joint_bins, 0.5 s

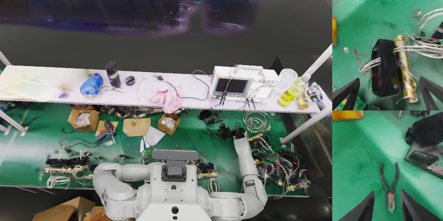R joints -9 -44 12 75 -11 -15 55, 620 -394 105, 46 58 -67, 79 -62 1, 40. L joints 32 33 -88 -119 63 36 -57, 354 -90 121, 59 -36 -73, -66 -73 -17, 88. Camera -96 46 1502, 55 0 -84, 4 -100 3

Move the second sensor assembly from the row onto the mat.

128 128 128 128 128 128 128 116 111 114 143 159 104 128 149 253
